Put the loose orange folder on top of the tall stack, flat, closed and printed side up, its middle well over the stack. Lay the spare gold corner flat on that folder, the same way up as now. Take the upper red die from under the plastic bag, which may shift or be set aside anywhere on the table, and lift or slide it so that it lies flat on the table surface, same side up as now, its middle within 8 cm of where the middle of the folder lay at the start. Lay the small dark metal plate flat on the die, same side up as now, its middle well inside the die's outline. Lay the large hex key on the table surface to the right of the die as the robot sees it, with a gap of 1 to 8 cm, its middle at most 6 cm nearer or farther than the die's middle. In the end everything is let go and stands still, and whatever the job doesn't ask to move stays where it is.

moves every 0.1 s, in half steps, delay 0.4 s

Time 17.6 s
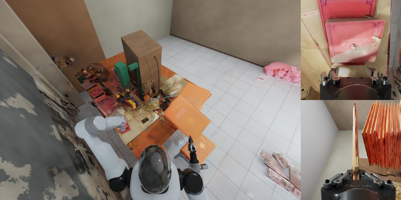C552 R574728339496464593499593536014e577728182 L408769396471581551412498452069e418632311

R545456599483492496490 L495514509
R547458599481492496490 L495512511
R549458601483492496490 L497506508
R551460602483492496490 L499500506
R545472589486494498490
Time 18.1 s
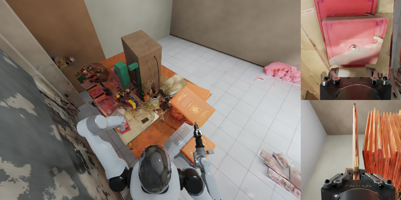C552 R588720364498478598500598522014e597740199 L406773398471582550412498452069e417635314

R540482574488496498490e551488582
R524510543494498499490e516512546
R508524519500498500490
R497520504
R496504501e494510501
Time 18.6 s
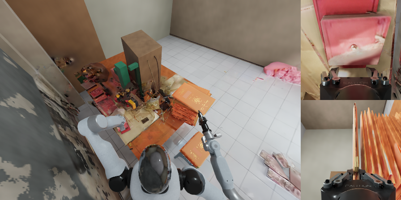C552 R600716388491498600500600502014e620737223 L406774399471582550412498452069e417636315

R494502499e494510501
R494502499
R494502499
R494502499
R494502501
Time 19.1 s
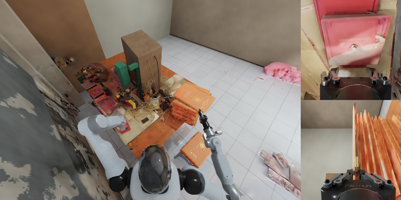C552 R602719392491500600501600500014e622739229 L406774399471581550412498452069e417636315

R494502501
R496502499
R496502499
R496502499
R503500496 L502502488498498498500
R509500493 L505502475498496498500
R515500492500500500514 L511502458491488493500
R521502491500502500511e477530495 L516502448485480490500
R520502496500504500510e476536499 L523502443482478488500
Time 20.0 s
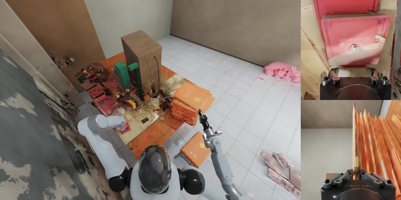C552 R602719392490499600500600501014e621740229 L406774399471581550412498452069e417636315

R512502498 L527506440482478488500
R510494470502502500505 L531508440482478486500
R513494442502502500505 L533508439482478484500
R503490427495500495508e448520442 L538506437482474482500
R490486425491496489506e455510445 L542504436482472482500
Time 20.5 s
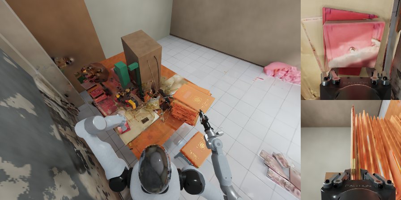C552 R604720390489500599501600500024e617744226 L408773390469587539421499439069e416634312

R468470452483490474500 L550504435486470484500
R449468478473484461500 L554502435488468483500
R433458492470480457500 L563504440490474487500
R435462496470482457500 L566506447493480491500e516492500
R430466501472480457494e582414590 L570508451495490491500e521492503
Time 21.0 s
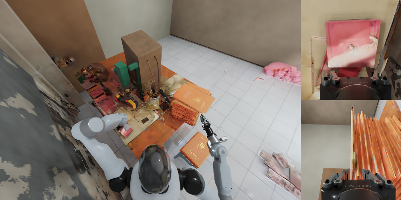C552 R602720376487508599507600493032e611745218 L416774375474595519438499422069e414633309

R426470505472478457494e576408607 L571508455495500491500
R411476511477476459493 L573506457493502491500
R402484518481476458500 L574502460495502491500
R392500526490474465500 L573504457493502491500
R387514530494474469500e524314563 L573504455493502491500
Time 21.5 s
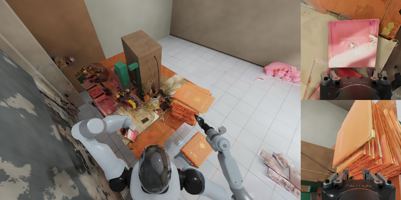C552 R587716373479540589541587471032e627728229 L430775363481598509454499411069e414632308

R391532530495476472500 L573502455493502491500
R391544528495476476500 L571502457495502491500
R389544530495476478500 L571502457495500491500
R395542531497476478500 L571502455493500491500
R393540534499476478500 L567502459493502493500e522500513
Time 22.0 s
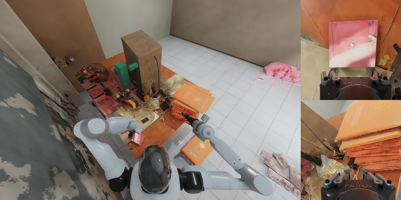C552 R560718379478560577575561474026e638695259 L449776353490599504453499412069e417632310

R394538536499478478500 L564502462495502493500e524500513
R390536536499476478500e426458630 L535502475
R390534536499476478500e425488628 L510502487
R387538534497476480500 L494476499
R385536535499476480500 L486452502
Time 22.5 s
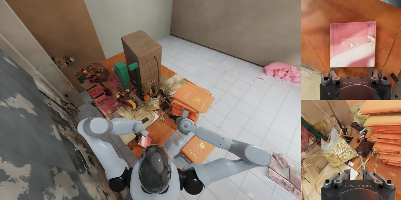C552 R533730386475567570590543491026e627662285 L467776344498600500453499412069e419632312

R388534536499476480500e404510605 L465434510500494498500
R388532536499476480500e408530598 L443430513500488500500
R386534537500478482500 L428436517502482500500
R386534537499478480500 L421444514502478498500
R394542540500478482495e396542572 L417450512500476498500
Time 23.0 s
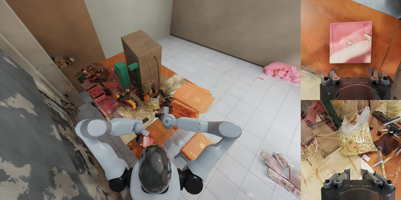C552 R506740393475574563597523511026e604655314 L467770343499600499454498411069e418629307

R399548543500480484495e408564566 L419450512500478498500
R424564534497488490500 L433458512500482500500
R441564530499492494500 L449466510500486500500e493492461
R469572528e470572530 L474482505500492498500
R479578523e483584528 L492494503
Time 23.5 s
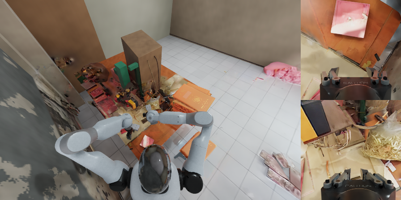C552 R480752402478579557595504532023e579662334 L447755346499600499470498405069e407626288

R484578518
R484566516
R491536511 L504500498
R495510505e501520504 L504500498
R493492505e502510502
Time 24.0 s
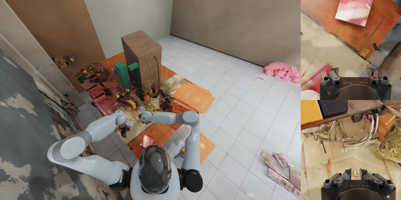C552 R470770408479581555593499537021e568677343 L438750348499600499479499402069e404625281

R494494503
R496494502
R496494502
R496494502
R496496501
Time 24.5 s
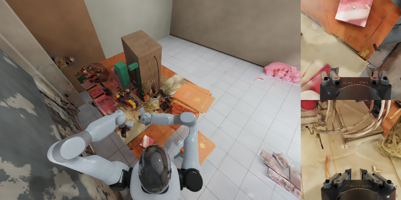C552 R469778410479581555593499537021e566684345 L439750347500600499478499402069e404626281

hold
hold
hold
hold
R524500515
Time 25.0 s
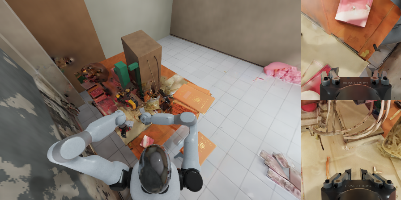C552 R468777410478581555593500536021e567684345 L439749347500600499478499402069e404625281

R550500528500496500500
R567500534
R560500531
R532500514e528510495
R513500504e514512498
R498504496
R500504498
R502504498
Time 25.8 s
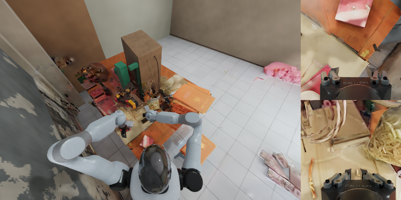C552 R479777416477581555593500538021e574683343 L439750347500600499478499402069e404625281

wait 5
R500504498
R498510498
R498508498
R498510498
R498510500
R498510500
